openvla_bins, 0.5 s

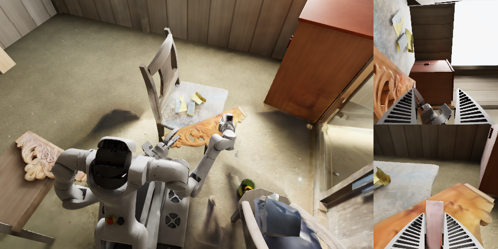R 264 -35 1422, 12 -36 93, 99 11 -8, 30. L -56 52 1224, 63 -64 45, 0 -58 -82, 71. Camera 1188, 0 -58 -81

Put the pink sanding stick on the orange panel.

127 130 132 128 129 129 0 128 128 128 128 128 128 153
